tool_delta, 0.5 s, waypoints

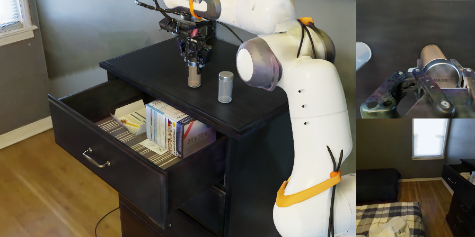R 52 616 1331, 1 100 -2, -69 2 72, 45. Camera 678, 0 52 86, 100 0 0

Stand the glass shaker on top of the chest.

R498501504498499501460
